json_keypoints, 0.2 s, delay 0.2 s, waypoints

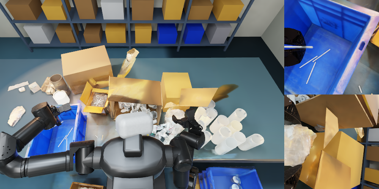R 385 -342 216, 81 19 -56, 26 -96 5, 92. L 322 544 220, 18 11 -98, -84 -50 -21, 4. Camera -189 -20 1315, 56 -3 -82, -3 -100 2
{"right": {"points": [288.0, -365.0, 283.6, 370.1, -288.1, 213.5, 399.2, -396.6, 218.7]}, "left": {"points": [300.8, 529.9, 337.6, 311.7, 537.7, 217.7, 331.9, 549.6, 222.7]}}

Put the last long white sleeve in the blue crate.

{"left": {"points": [289.4, 539.6, 228.1, 288.5, 527.4, 108.3, 301.8, 542.3, 108.4]}}
